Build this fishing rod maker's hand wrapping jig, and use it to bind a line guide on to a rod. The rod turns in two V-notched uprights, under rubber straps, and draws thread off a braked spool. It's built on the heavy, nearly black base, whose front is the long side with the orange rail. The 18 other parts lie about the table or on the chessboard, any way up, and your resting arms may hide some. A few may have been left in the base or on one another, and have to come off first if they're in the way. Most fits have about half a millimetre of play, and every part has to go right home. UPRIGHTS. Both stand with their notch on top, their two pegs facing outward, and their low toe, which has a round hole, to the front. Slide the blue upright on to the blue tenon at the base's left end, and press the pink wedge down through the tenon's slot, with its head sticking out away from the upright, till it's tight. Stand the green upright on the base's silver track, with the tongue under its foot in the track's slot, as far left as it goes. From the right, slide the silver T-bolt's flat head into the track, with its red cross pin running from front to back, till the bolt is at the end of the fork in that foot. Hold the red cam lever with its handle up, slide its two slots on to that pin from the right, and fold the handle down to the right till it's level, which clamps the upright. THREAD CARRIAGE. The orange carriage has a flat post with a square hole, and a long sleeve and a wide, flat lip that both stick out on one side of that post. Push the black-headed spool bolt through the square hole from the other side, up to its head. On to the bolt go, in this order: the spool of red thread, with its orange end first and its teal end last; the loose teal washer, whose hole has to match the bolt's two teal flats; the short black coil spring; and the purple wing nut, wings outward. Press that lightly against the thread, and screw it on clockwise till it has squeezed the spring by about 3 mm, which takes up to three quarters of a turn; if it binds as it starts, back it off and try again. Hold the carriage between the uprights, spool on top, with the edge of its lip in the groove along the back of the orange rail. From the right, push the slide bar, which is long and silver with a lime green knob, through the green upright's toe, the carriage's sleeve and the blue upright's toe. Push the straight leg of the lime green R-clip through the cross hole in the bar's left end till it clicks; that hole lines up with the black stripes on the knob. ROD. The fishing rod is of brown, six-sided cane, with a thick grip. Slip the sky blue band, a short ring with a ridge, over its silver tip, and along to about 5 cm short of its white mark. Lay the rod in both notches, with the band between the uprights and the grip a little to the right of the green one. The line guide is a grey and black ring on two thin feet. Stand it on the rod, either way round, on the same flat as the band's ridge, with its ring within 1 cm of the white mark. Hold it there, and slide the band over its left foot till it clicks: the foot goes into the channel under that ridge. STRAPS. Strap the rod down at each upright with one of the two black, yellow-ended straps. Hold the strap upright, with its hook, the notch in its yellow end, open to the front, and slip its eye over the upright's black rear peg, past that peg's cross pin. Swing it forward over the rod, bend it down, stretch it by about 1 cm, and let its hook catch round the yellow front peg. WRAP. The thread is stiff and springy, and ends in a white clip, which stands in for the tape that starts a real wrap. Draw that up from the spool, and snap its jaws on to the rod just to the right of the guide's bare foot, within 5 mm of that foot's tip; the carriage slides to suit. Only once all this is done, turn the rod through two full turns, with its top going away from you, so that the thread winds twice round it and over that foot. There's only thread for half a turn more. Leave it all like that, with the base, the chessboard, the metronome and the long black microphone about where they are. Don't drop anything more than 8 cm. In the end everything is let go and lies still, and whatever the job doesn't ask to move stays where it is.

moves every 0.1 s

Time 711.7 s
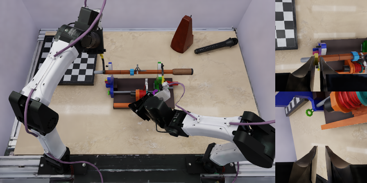C561 R493714348453551572557580481014 L464679394508577563600492497007

R505530510493526506500 L494510507511494509493
R505525511494524506500 L495491511512495505493
R504520511495523506500 L494476512514496502493
R501520510496521505500 L493477510512496502493
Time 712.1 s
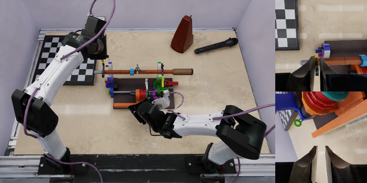C561 R492723350464556575548580464014 L464684394504577564600497498007

R501515508497517503500 L493478507510497502493
R501511508498516502500 L493478506510497502493
R503510509499515501500 L493479506509497502493
R504513508498514500500 L494480505509497502493
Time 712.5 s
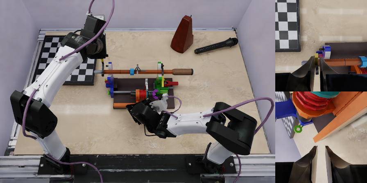C561 R489724352468557576539581456014 L463682395503574567600497499007

R506516506498513498500 L495485505507498501493
R508517506497512498500 L498491505504499501493
R506516506498512498500 L500498503
R507514504499510497500 L501503501
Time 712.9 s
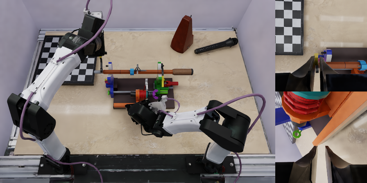C561 R488727353472559576533580450014 L462678396501570571600498501007

R509512503500509496500 L501504500
R510510502501507495500 L501503500
R510509502501506495500 L501503500
R509508502502505494500 L502503500
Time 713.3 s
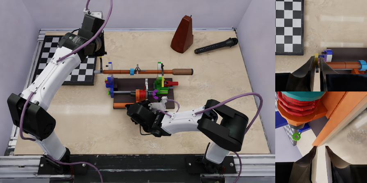C561 R488727353474560576531580448014 L462678396501570571600498501007

R509509501502505494500 L502503500
R509508501502504494500 L501503500
R507505501501503496500 L502503500
R505502502501502498500 L501503500
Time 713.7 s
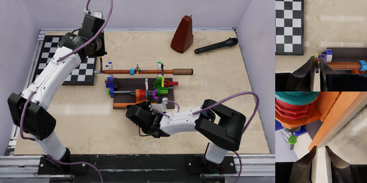C561 R490729353479560577533579448014 L462679396500570571600498501007

R503500502 L501502499
hold
hold
hold
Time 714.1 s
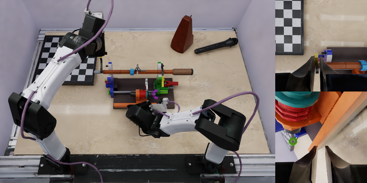C561 R491729354480560578533579448014 L462679396500571571600499501007

hold
hold
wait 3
L499491502
L498483503
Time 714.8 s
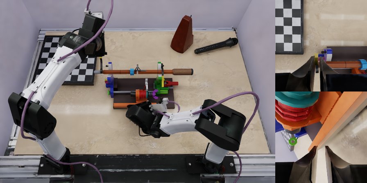C561 R491729354480560578533579448014 L462678396501571570600499500007

L498476504
L499475505
L498488501
L496499498497499502493
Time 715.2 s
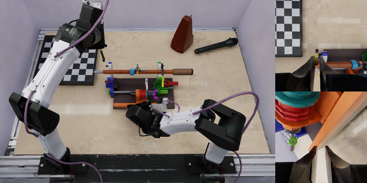C561 R491729354480560578533579448014 L464669398503569572600496499007

L497513496497500503493
L500518497497501503493
L501517499498501502493
L499517499
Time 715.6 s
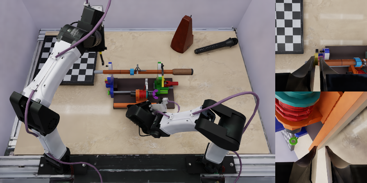C561 R491729354479559578533579448014 L463673397502572569600498499007

L501513501
L501513501502501501493
L501507501
L500504500503501501493
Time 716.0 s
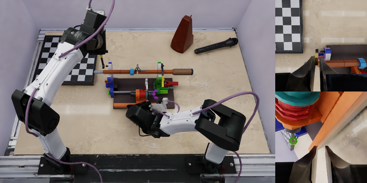C561 R490729354479560577533579448014 L463678397501574568600500499007

L500501499504501500493
L499502498504500500493
L499502497504500500493
L499497498504500500493
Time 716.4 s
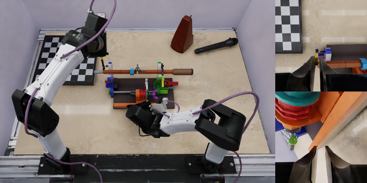C561 R490729354479560577533579448014 L463681396501574567600500499007

L499493499505500499493
L498492499505500499493
L498492499504500500493
L498493498504500500493
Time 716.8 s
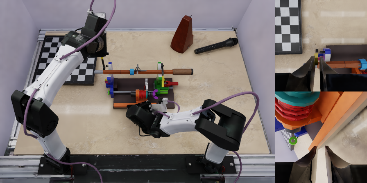C561 R490729354479560577533579448014 L464680396502573568600499498007

L498494499503500500493
L498496499
L498499500
L499501501
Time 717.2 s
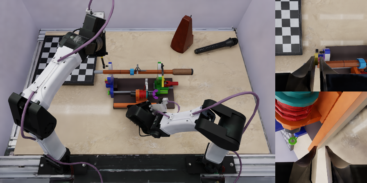C561 R491730354479560577533579448014 L464679396503571570600498498007

L499503501
L499502500
hold
hold
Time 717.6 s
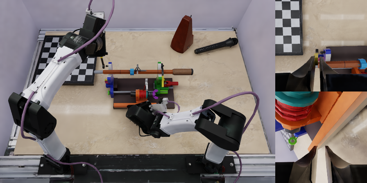C561 R491730354479560577533579448014 L463679396502571571600499498007

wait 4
R499501502 L502501500500499500493
R499502504 L504500499
R498503505 L505500500501499499493
R498504506499500499500 L504501501
R498506506 L502500503
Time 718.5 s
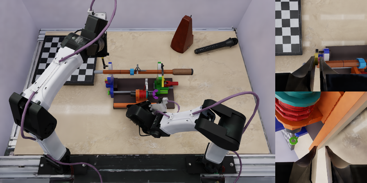C561 R490729354479559578533579448014 L465679396502571571600500497007

R498507507 L502499503
R496506506 L503499502
R495503506 L503498501
R494502507 L504500501
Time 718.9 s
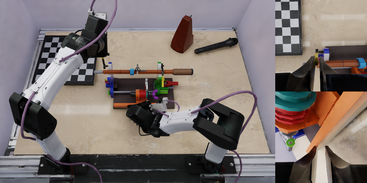C561 R491731354479561577534578448014 L465679395502570571600500497007

R494502507 L504501502
R494502508 L503500503
R494503508 L504500504500498498493
R495503508 L504499504500498498493
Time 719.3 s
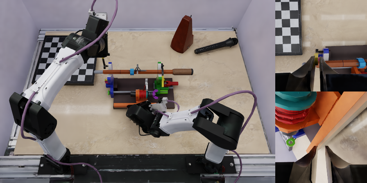C561 R490731354479560577534578448014 L465679395501570571600501497007

R495503508 L505498503500498498493
R495503508 L505499502500498498493
R496503508 L506499502500498498493
R496503508 L505500503499498497493
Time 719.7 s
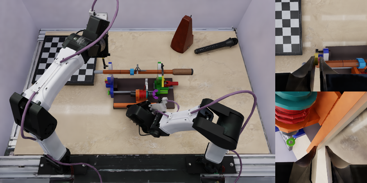C561 R490731354479560577534578448014 L465679395501570571600501498007

R496503508 L504500504499498497493
R496503508 L504500504499498497493
R497503507 L504500504499498497493
R498504506 L504500504499499497493
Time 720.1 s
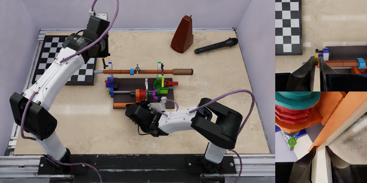C561 R489731355478560577533579448014 L465679395500570572600501498007

R500504504 L504500504499499497493
R502504501 L504500504499499497493
R502504500 L504500503499499497493
R502504500 L502500501
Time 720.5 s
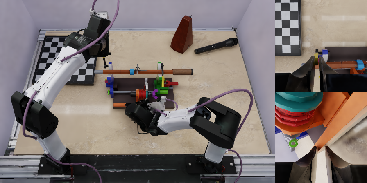C561 R489731356478559578532579448015 L466678396500570571600501499007

R502504500
R502504500
R502504500
R502504500
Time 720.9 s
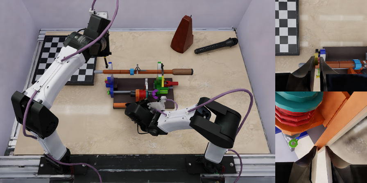C561 R489731356478559577532579448015 L467678396502570571600498499007

R502504500
R502504500
R502504500
R502504500 L501501500
R502504500 L503501499
R502504500 L504501500
R502504500 L503502501500501499493
R502504500 L504501501500501500493
R502504500 L505500501
R502504500 L505500500500500501493
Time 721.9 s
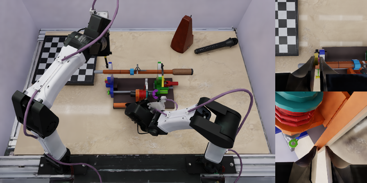C561 R489731356478559577532579448015 L467678397502570571600498499007

R502504500 L505500499
R502504500 L503500498
R502504500 L500501499
R502504500
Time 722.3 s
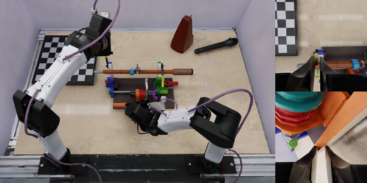C561 R489731356478559577532579448015 L468678396503571571600498498007

R502504500
R502504500
R502504500
R502504500
R502504500
R502504500
R502504500
R502504500
R502504500
R502504500
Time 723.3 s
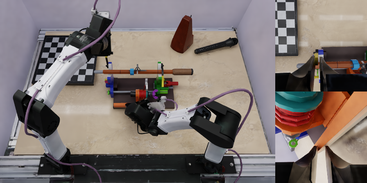C561 R489731356478559577532579448015 L468678396502570571600499499007

R502504500
R502504500
R501505501 L500501500
R501506502 L501501499
R501506502 L501501499501500500507
R501505502
R501505501
R501505501
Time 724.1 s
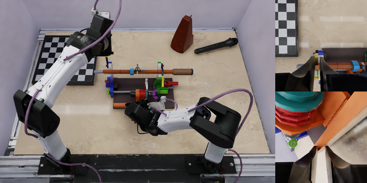C561 R489731356478559577532579448015 L468678397501570572600499499007

R501506502 L500500497
R501505502 L500501486
R501505502 L500502474
R501505502 L500506463497501500500
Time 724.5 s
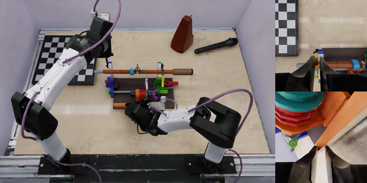C561 R489731356478560577532579448015 L468678394501568573600499500007

R501505502 L500511458496501500500
R501506502 L499517458495501500500
R501506501 L497521458495501499500
R501505501 L497517470495500500500
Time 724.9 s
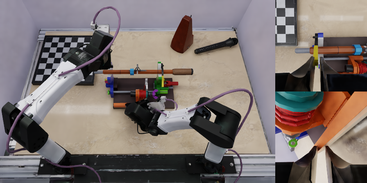C561 R489731356478560577532579448015 L468682383502569572600499499008

R501505502 L498518476496500500500
R501505502 L498517481497500500500
R501506502 L497519479497500500500
R501505501 L497515482496500500500
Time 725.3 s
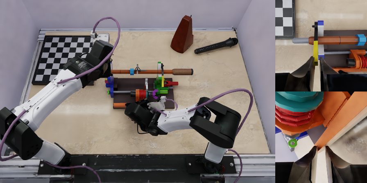C561 R489731356478560577532579448015 L468686378502569572600498499008

R501505502 L497513487497500500500
R501505502 L497512489
R501505502 L497512490
R501505501 L497511491
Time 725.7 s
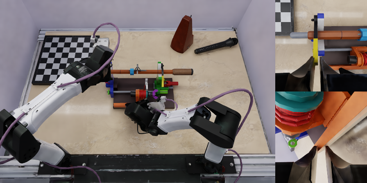C561 R489731356478560577532579448015 L468690375502570571600498499008

R501505501 L497510491
R501505502 L497510492
R501506502 L497509492
R501505502 L497506494
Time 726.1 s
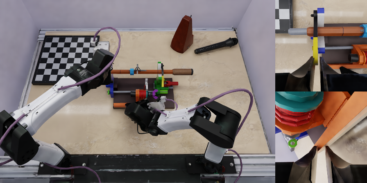C561 R489731356478560577532579448015 L468693373503570571600498499007

R501505501 L497503496
R501506501 L497502497
R501506502 L497501497
R501505502 L497501497
R501505502 L497501497
R501505501 L497501497
R501505501 L497501497
R501505502 L497501497
R501505502 L497501497
